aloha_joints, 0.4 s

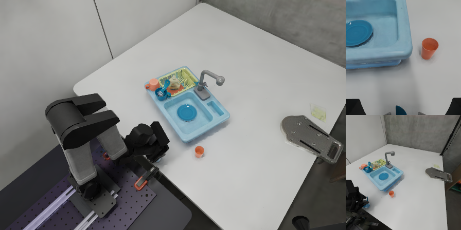R joints -8 104 12 50 9 10, 285 -59 83, 71 -25 -66, -36 -93 -3, 40. Camera 65 -321 897, 40 36 -84, 66 -75 0
[-0.140, 1.814, 0.218, 0.872, 0.151, 0.168, 0.54]

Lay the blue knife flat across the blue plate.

[-0.149, 1.862, 0.241, 0.885, 0.110, 0.158, 0.54]
